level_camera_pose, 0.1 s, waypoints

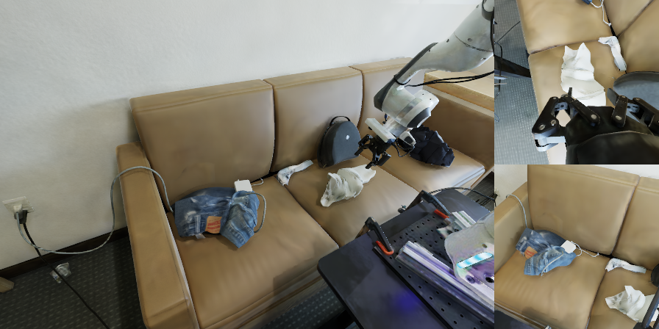R 547 644 772, -41 91 -5, -21 -5 98, 83. Camera 835, 4 67 74, 100 -6 0
R637661443459591495479495598083

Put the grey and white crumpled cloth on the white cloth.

R625658446465594499477492597078
